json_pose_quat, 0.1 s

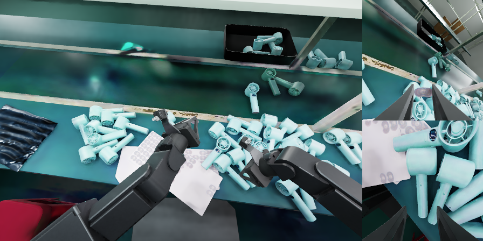R 343 -194 97, 8 31 -95, 68 -71 -18, 43. L 471 -6 213, 86 -42 -28, -13 -72 68, 26. Base. Camera 217 26 657, 50 0 -87, 0 -100 0
{"right": {"position": [0.343, -0.194, 0.097], "rotation": [0.134, -0.921, -0.354, -0.094], "gripper": 0.043}, "left": {"position": [0.471, -0.006, 0.213], "rotation": [0.348, 0.791, 0.131, 0.486], "gripper": 0.026}, "base": [0.000, 0.000, 0.000]}

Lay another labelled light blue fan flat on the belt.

{"right": {"gripper": 0.042}, "left": {"position": [0.474, -0.005, 0.215], "rotation": [0.348, 0.790, 0.131, 0.488], "gripper": 0.022}, "base": [0.000, 0.000, 0.001]}
